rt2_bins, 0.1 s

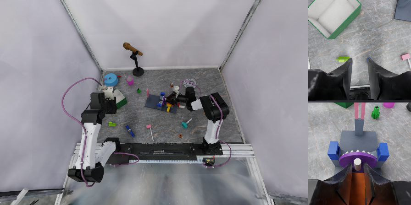R 358 -46 88, 24 96 -16, 97 -24 2, 23. L 215 294 237, 70 -6 -71, -10 -100 -1, 27. Camera -173 0 971, 50 5 -87, 1 -100 -5

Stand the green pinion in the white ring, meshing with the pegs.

0 126 124 130 129 128 129 186 135 127 126 128 129 130 115
